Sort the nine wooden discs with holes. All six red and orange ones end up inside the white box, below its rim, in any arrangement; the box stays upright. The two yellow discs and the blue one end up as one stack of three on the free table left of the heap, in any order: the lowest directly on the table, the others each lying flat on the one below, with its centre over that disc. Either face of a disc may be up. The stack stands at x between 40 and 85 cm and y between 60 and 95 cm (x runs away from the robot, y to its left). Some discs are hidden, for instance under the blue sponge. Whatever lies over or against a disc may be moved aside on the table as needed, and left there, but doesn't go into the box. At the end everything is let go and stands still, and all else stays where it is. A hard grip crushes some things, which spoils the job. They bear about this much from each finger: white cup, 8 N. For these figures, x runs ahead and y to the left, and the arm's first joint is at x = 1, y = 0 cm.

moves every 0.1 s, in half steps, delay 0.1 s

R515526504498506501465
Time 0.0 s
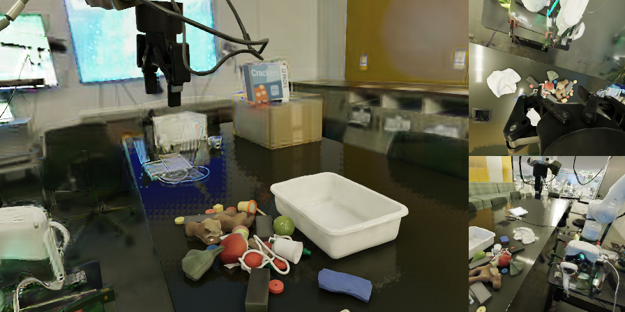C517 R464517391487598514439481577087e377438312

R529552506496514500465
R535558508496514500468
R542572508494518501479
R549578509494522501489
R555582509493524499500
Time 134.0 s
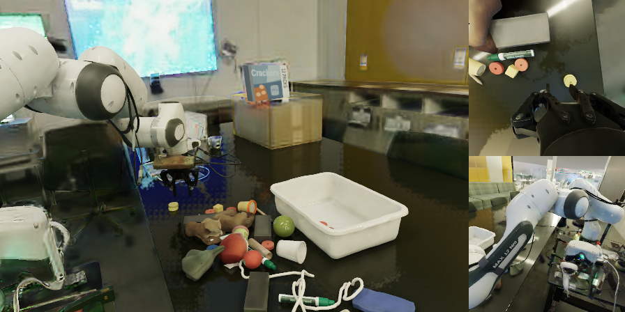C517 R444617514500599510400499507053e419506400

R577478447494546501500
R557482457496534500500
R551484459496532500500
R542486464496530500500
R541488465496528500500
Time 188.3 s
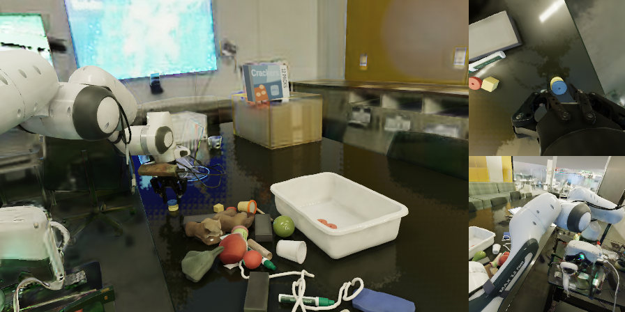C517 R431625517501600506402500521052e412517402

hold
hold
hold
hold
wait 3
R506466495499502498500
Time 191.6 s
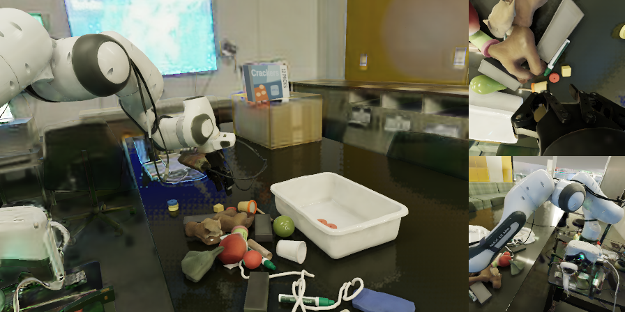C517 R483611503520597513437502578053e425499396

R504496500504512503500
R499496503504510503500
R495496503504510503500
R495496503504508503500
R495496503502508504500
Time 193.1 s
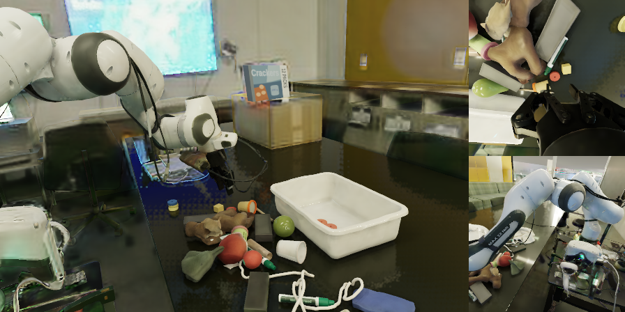C517 R484611503519597514442500581053e425499396

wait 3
R509528509
R517552516
R517554516
R522566523
R523570524
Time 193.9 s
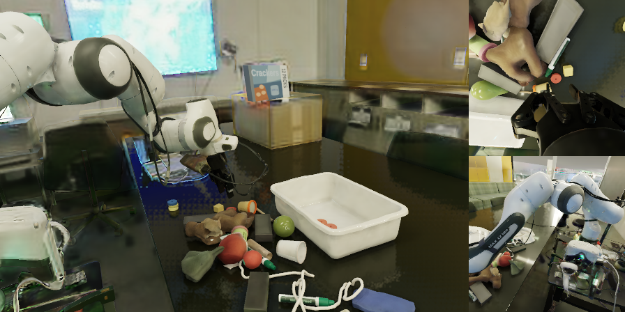C517 R484614502519597513442500582053e425501396

R524566526
R523560524
R520552523
R519544522
R518538518
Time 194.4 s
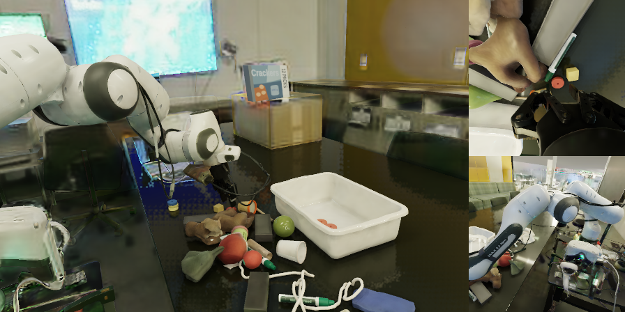C517 R486623503519597513442501582053e426511397

R515530517
R512528512
R511528508
R511530504
R511528504
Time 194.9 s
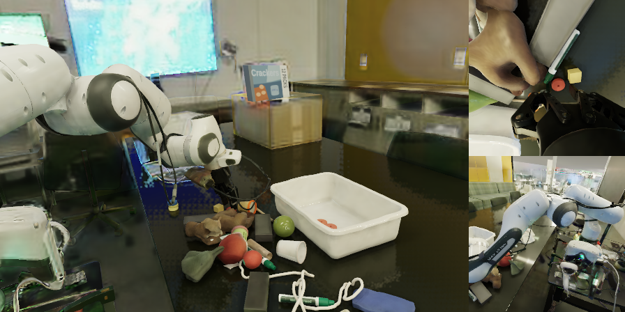C517 R486627504519597513442501582053e427515398

R510524506
R512520510
R510518511
R510518511
R510518511
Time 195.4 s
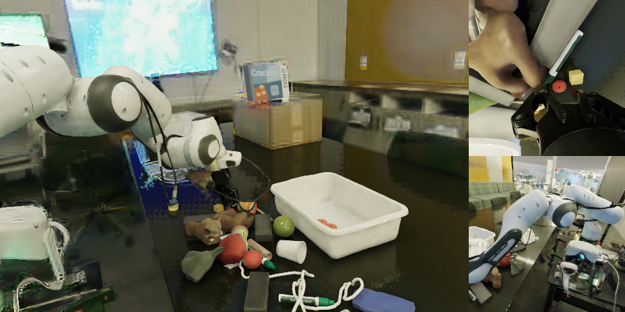C517 R486628503519597513442501582053e427516398

R509518509
R509516509
R504514509
R501512506
R500510504
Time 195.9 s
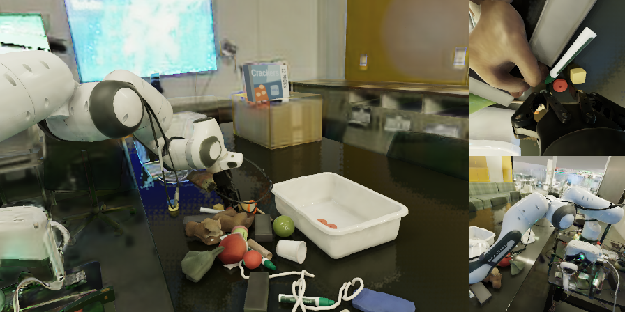C517 R488629504520597514443500582053e427519397

R497508504
R496508502
R495502504
R500500500500500500500
hold
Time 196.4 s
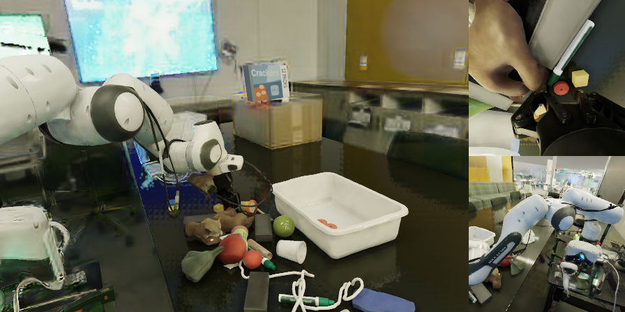C517 R488631504520597513443500582053e428520397

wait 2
R500496504
R500492509502498499500
R500492509502498499460
R500492509502498499460
R501492506500498500460
R500496504500498500461
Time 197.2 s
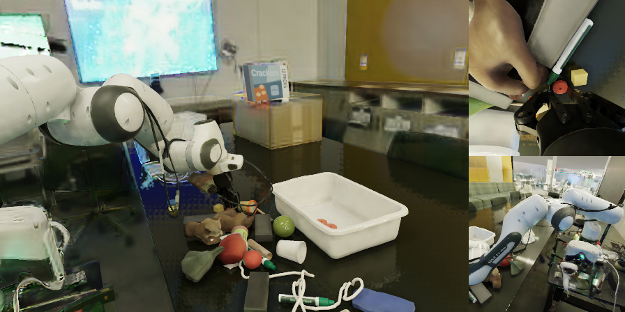C517 R488631504520597514443500582037e428521397

R497498504500498500467
R497496504500498500467
R497496504500498500467
R497496504
R497498504
R499498503
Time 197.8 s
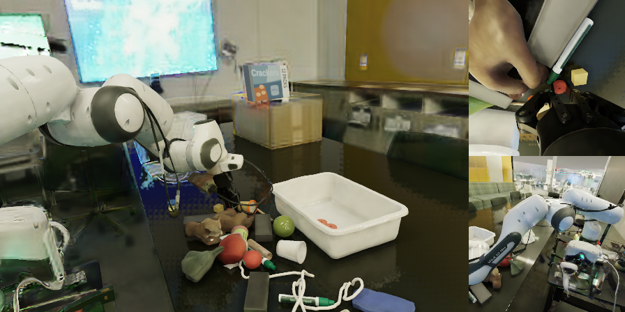C517 R488631505520597514442500582034e428521397

hold
R497484499
R494470496
R487434491
R481396485
R476364478
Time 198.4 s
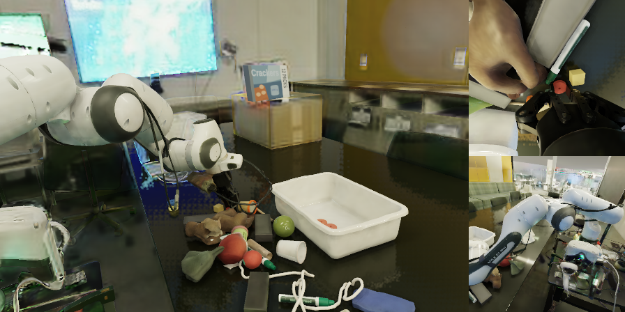C517 R487629505519597514442500581034e427519397

R473346471
R477378467
R484420463
R491458462
R497480466
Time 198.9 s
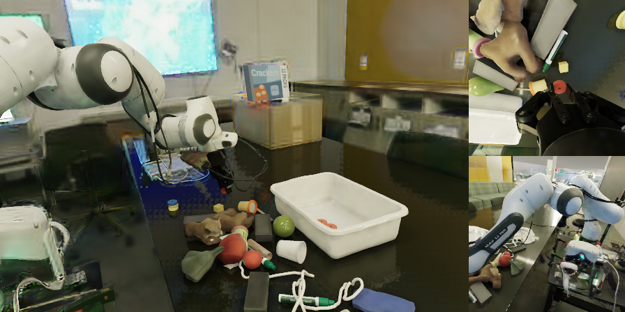C517 R484611506519597515441499581034e425502397

R499484471
R501480479
R502478481
R501486479
R498500479
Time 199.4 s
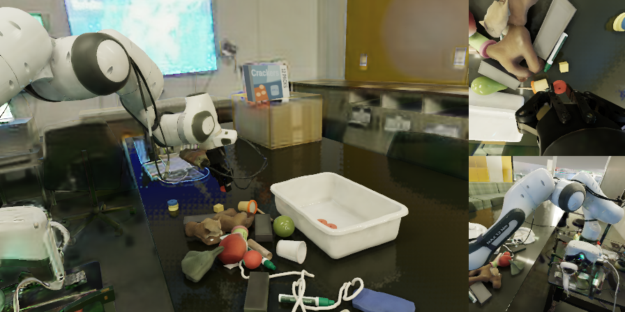C517 R484608504519597515442499581034e425498396

R496514482
R497518488
R500516496
R503508501
R504502505
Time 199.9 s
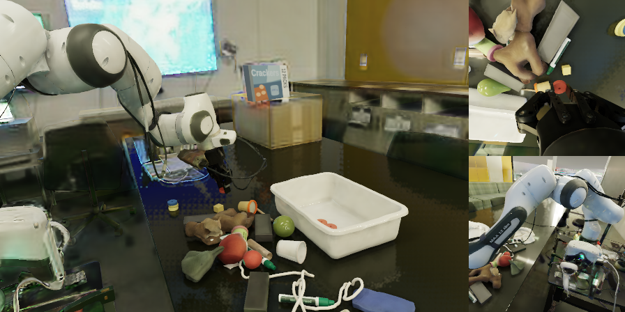C517 R483609501519597513442500581034e424495395

R504500507
R504500507
R504500507
R504500507
R502500508
R503502505
R502504504
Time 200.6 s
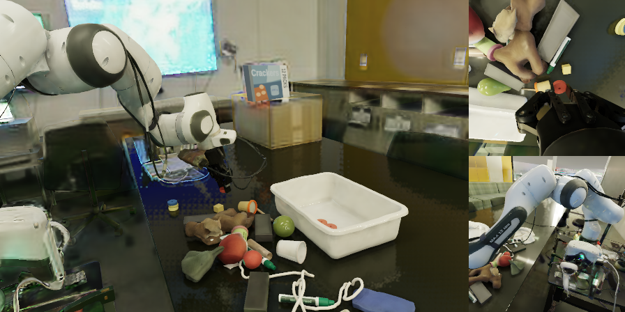C517 R483608501520597514442500581034e424495395

R501506502
R501506502
R500506500
hold
hold
